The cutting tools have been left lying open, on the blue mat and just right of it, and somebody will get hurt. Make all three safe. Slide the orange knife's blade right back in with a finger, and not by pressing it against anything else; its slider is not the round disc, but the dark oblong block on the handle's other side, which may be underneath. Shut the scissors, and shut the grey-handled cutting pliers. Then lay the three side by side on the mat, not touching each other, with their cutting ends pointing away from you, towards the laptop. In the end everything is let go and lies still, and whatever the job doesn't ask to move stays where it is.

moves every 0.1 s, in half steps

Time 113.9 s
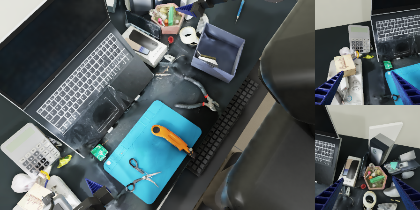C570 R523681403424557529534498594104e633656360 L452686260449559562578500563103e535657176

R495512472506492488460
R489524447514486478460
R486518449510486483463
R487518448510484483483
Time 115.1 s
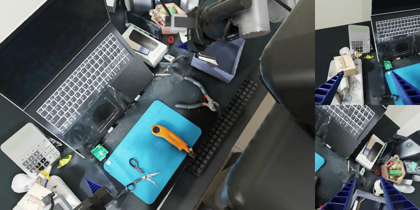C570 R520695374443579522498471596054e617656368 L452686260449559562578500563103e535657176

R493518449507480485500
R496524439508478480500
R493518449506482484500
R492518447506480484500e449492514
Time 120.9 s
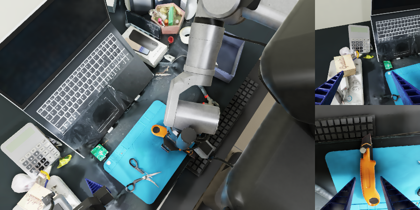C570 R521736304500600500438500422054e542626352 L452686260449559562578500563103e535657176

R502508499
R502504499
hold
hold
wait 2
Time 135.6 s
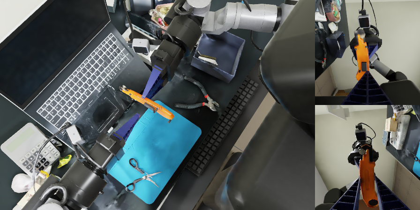C570 R496673314445506417508600502031e595661366 L494668304555500584502400498000e504670208

R485528454521498488490 L465462451
R485528459521498488490 L470462450
R488528462521500488490 L468462452
R491530463521500485490 L468462452
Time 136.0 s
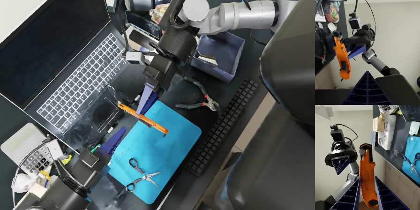C570 R493679307446522418517597515031e593658368 L488660295555500584503400498000e501666204

R493530466521498485490 L466462453
R492528469521498488490 L467462450e479462463
R494528470521500488490 L465462451e479458461
R497536468526500484490 L480482472
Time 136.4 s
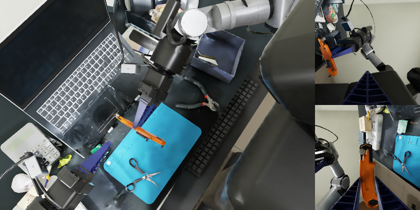C570 R491687300450543424530590531031e586653371 L481651284555500584503400498000e496658197

R497542468530498481490 L495498493
R501542470532498480490
R501542474532498480490 Le500490486
R505542477530498481490e441480486 Le498486484
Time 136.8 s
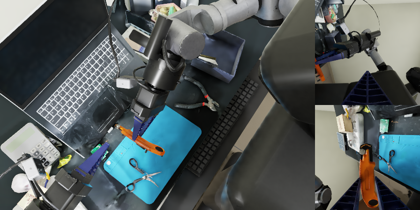C570 R491696296459566438543575551031e575645372 L480651284555500584503400498000e495657196

R508544480530498481490e441486478
R511544485532498480490
R510544490532498480490
R514544495532500480490
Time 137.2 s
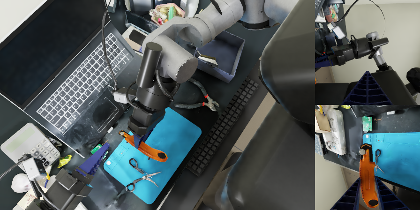C570 R494705294471584455553554566031e563642367 L480651284555500584502400498000e495656195

R516546498532500480490
R518546502532498480490 Le497486485
R518544504531500478490 Le497484485
R517544507533500477490
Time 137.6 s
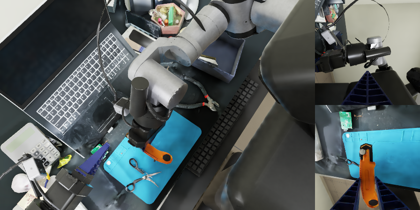C570 R498714294485596476560528575031e551639358 L481651284555500584503400498000e495655194

R519546509534500478490
R517546510533500481490
R517544510532500480490
R510544507521502488490
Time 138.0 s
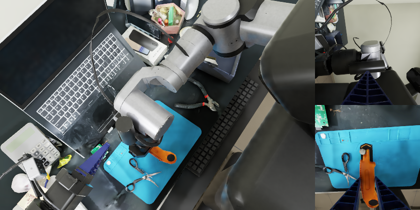C570 R501723296499600498562502578031e543638345 L481651284555500584503400498000e495654193

R502542503507502495490
R502538503 Le499490488
R506532498 Le499488488
R506526498
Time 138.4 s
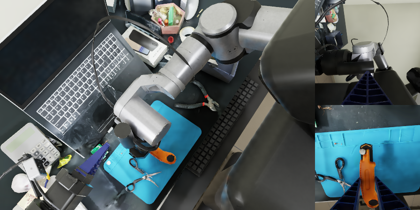C570 R501730297500600500563500578031e543641342 L480651284555500584503400498000e494653192

R503520498
R503518498
R503516498
R505514497
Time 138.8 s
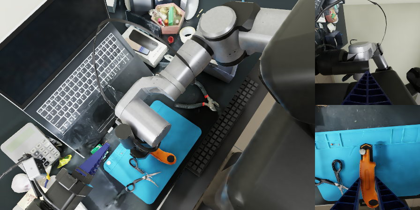C570 R501733297500600500563500578031e543642341 L481651284555500584503400498000e494653192

R502514496
R502514496
R503512498
R503508498
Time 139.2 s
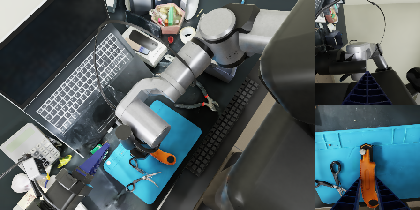C570 R501734297500600500563500578031e543643340 L481651284555500584503400498000e494653192

R503504498e496494498 Le500492493
R502502496e496494498 Le500492493
hold
hold
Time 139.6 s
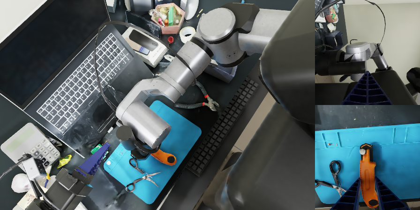C570 R502735297500600500563500578031e543642340 L480651284555500584503400498000e494652192

R502504499
R502508499
R502510499
R502510499
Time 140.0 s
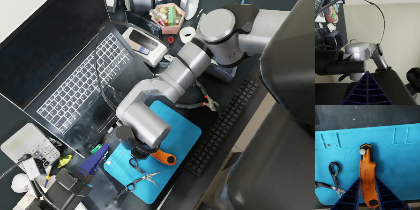C570 R502736297500600500563500578031e543643340 L481651284555500584502400498000e494652192

R500508497
R500508497
R500500500
hold
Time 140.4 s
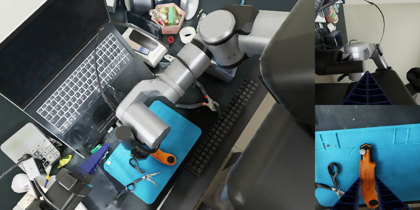C570 R502736297500600500563500578031e543643340 L480651284555500584503400498000e494652192

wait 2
R500500500500500500517
R500500500500500500517
R500500500500500500514
hold
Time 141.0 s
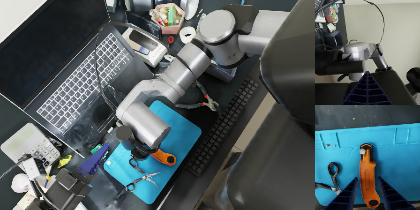C570 R502736297500600500563500578046e543642340 L480651284555500584503400498000e494652192

hold
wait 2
R503456505
R507410507
R519430523500516503540
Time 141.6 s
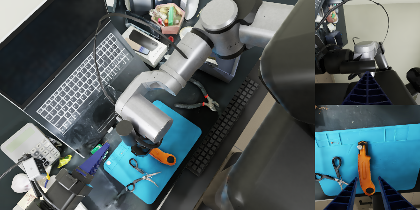C570 R503726299500600500565500576053e543639345 L480651284555500584503400498000e494652192

R538474539500532503540
R533500533500522497540
R534502527499520498524
R543502540500528500512
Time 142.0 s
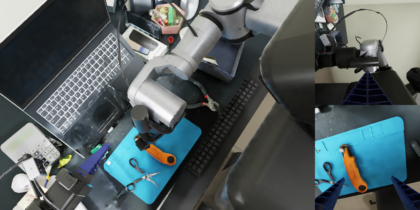C570 R510725307500600500579500562101e549638355 L480651284555500584503400498000e494652192

R537502538500522500500
R538502532497522500500
R546502544498532501500
R535504536500524500500
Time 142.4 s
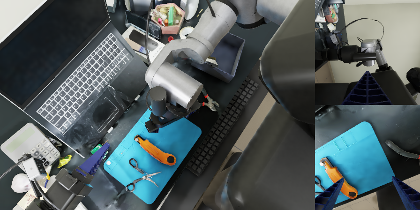C570 R518725316500600500589500545102e558638366 L480651284555500584503400498000e494652192

R536502531499522498500e546516531
R543502543500530500500e561516538
R538504537500524500500
R536502533498524501500
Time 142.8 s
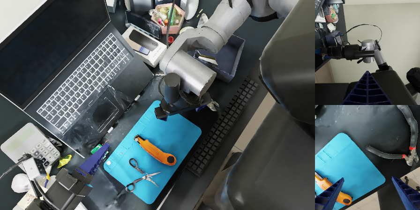C570 R526726323500600500596500528102e568640372 L480651284555500584503400498000e494652192

R543500543498532501500
R535502536499524498500
R533502533500524500500
R539502541498530501500
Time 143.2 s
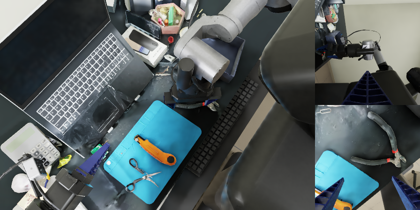C570 R533726332500600500600500508102e579638378 L480651284555500584503400498000e494652192

R538504537500524500500
R531502530500520500500
R526500526498518501500
R524502527500518500500e545502508
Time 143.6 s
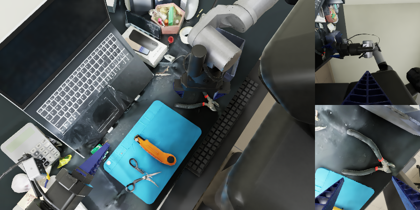C570 R539726338500600500600500494102e588636381 L480651284555500584503400498000e494652192

R519502520500514500500e535504504
R518502514500512500500
R510500510500508500500
R504500502498544501500
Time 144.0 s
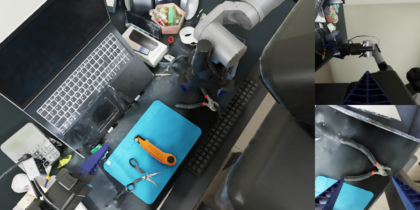C570 R543726342500600500599500486102e593636382 L480651284555500584503400498000e494652192

R500500500498584501500
R502500499500594500500
R502500499500592500500
R499500496498592501500e529544479
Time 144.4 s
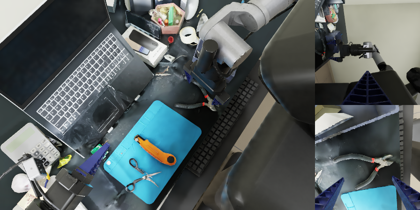C570 R543726342500600501563501422102e598641380 L481651284555500584503400498000e494652192

R502502496498594501500e530550474
R501502494498594501500
R500500497499594498500
R499500496498594501500
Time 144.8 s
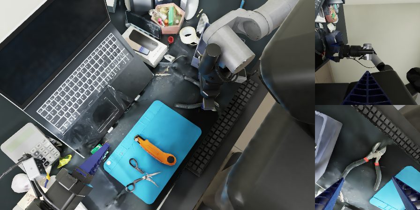C570 R543726342500600501496501400102e602649376 L481651284555500584503400498000e494652192

R499500496498592501500
R502506496499552498500
R499512498500510500500e510532473
R500516500e514530475
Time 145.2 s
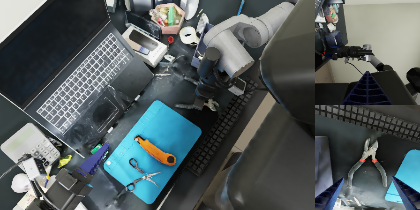C570 R543728341500600501466501406102e604655371 L481651284555500584503400498000e494652192

R505516497
R501514502
R500510500
R500506497
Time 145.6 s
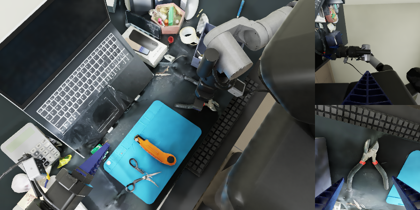C570 R543730342500600501466500406102e605657369 L481651284555500584503400498000e494652192

R500502497e504510492
hold
hold
hold
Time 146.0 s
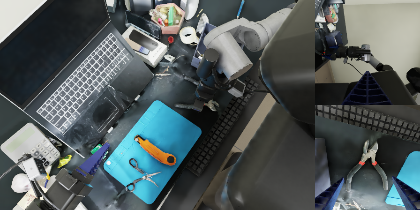C570 R543730341500600500466500406102e606658368 L481651284555500584503400498000e494652192

hold
R520504493500504500460
R536506484500506500460
R539504482499504498474
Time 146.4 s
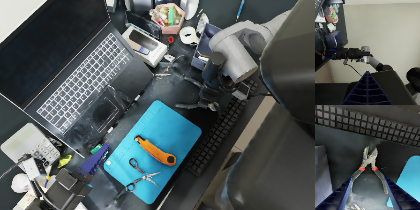C570 R547731340500600500463500407067e609659367 L481651284555500584503400498000e494652192

R522502489500502500493e526514481
R509512499e518518477
R502518496
R500518500
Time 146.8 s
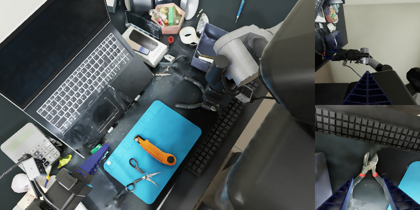C570 R549733339500600501462501407064e612661365 L481651284555500584503400498000e494652192

R499516498
R502516499
R503516498e509514481
R502514499e509516479
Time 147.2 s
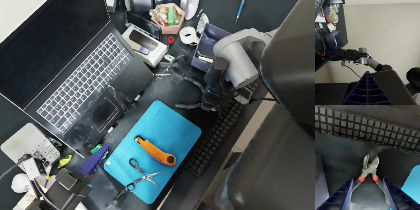C570 R549736339500600501463500407064e613662363 L481651284555500584503400498000e494652192

R502512499
R500506500
hold
hold
hold
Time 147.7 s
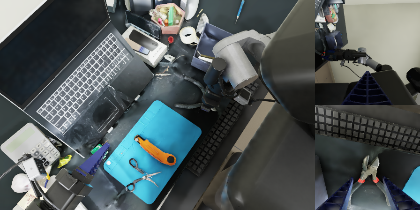C570 R549737339500600501462501407064e614663361 L481651284555500584503400498000e494652192

R500500500500500500460
R500500500500500500460
R500500500500500500460
R500500500500500500468
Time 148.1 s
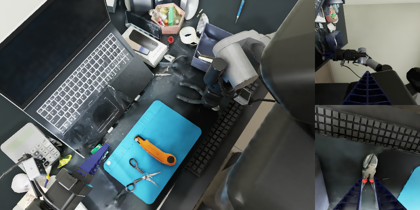C570 R549737339500600501462500407025e614663361 L481651284555500584503400498000e494652192

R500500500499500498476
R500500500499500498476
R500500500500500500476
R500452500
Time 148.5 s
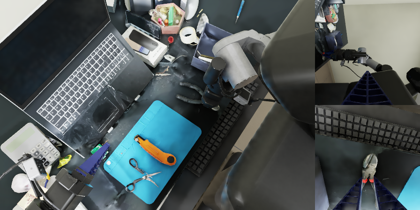C570 R550736339501600500462500407024e613663362 L481651284555500584503400498000e494652192

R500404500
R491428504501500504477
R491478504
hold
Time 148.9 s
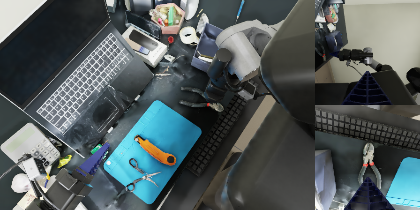C570 R549725339500600500462500407000e612662364 L481651284555500584503400498000e494652192

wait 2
R503504500500498500540
R506508498500496500540
R509512496500494500539
R509512496500494500519
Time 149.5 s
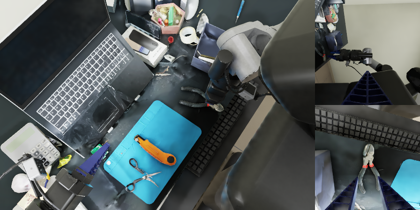C570 R549727338499600500464500407043e613661364 L481651284555500584503400498000e494652192

R510512497500494497506
R509512496500494497500
R508512497500494500500
R509512496
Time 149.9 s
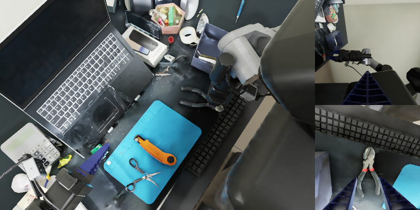C570 R551729338500600500468500405049e614661364 L481651284555500584503400498000e494652192

R512512496500496500500
R509512496500494500500
R506508498
R504510499
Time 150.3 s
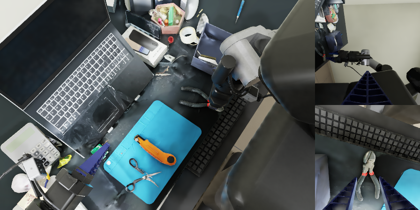C570 R552731337499600500471500404049e616661364 L481651284555500584503400498000e494652192

R502512499
R502516499
R502516499
R503514498
